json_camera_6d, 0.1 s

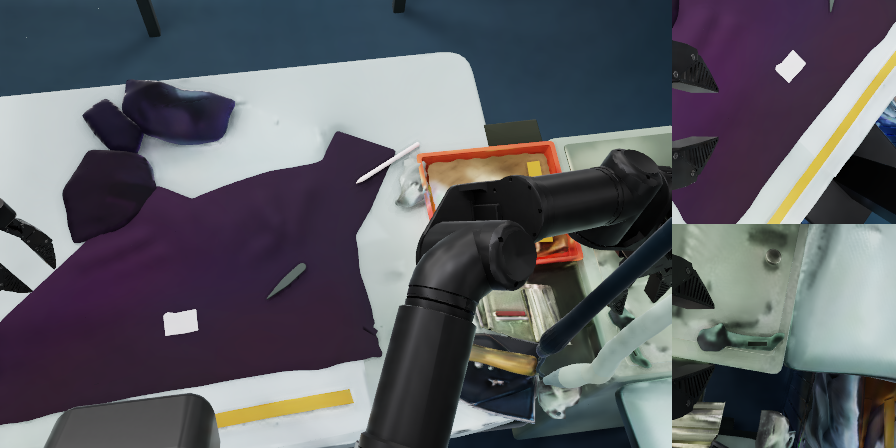R 485 123 1153, 17 60 78, -94 33 -5, 54. L -460 75 1083, 29 60 75, -62 71 -33, 43. Camera 1212, 0 -42 -91
{"right": {"position": [0.485, 0.123, 1.153], "rotation": [0.288, 0.725, -0.625, -0.943, 0.329, -0.053], "gripper": 0.054}, "left": {"position": [-0.460, 0.075, 1.083], "rotation": [0.730, 0.367, -0.577, -0.619, 0.714, -0.328], "gripper": 0.043}}

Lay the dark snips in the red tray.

{"right": {"position": [0.489, 0.154, 1.189], "rotation": [0.306, 0.720, -0.623, -0.938, 0.339, -0.069], "gripper": 0.055}, "left": {"position": [-0.460, 0.075, 1.083], "rotation": [0.729, 0.369, -0.576, -0.620, 0.713, -0.329], "gripper": 0.044}}
